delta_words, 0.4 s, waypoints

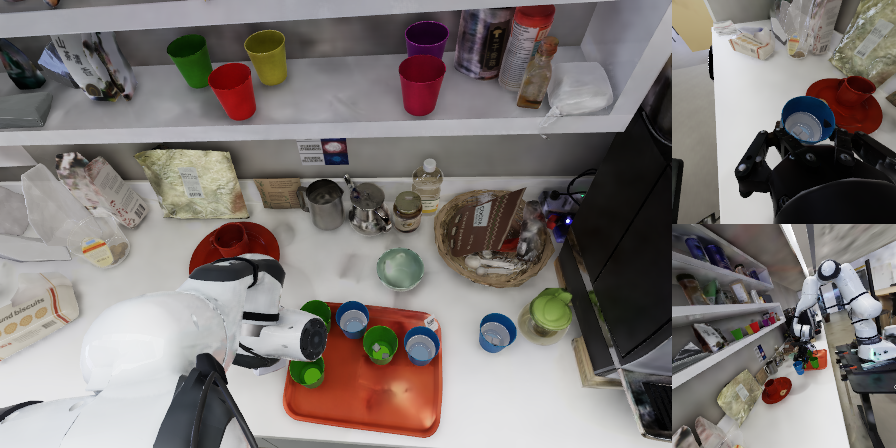R -344 883 371, -70 61 38, 47 -1 88, 68. Camera 1029, -9 82 57, 99 11 0

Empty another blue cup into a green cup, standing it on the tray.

R right 116 up 22 near 41 tipnear 1 cw 4 tipleft 1 close 39
